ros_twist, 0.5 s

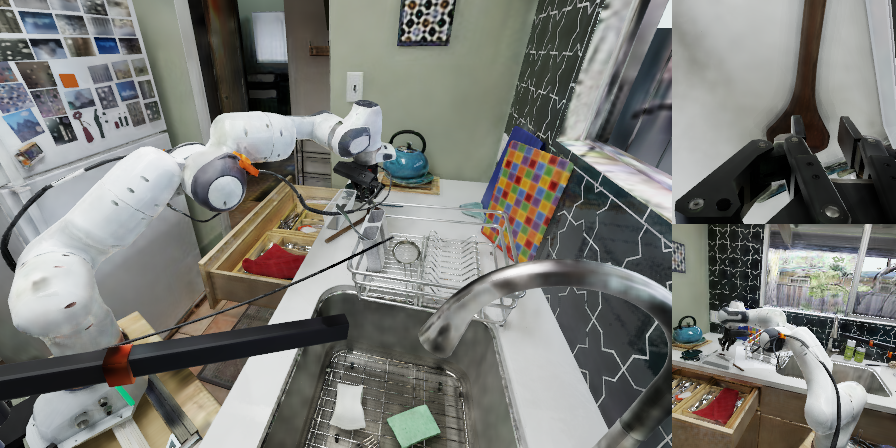R 825 -111 322, 22 10 -97, -1 99 11, 31. Camera -7 -683 796, 66 57 -49, 65 -76 0

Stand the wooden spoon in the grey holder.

twist: {linear: {x: 0.001, y: -0.001, z: 0.000}, angular: {x: -0.01, y: 0.00, z: 0.00}}
gripper: {position: 0.031}
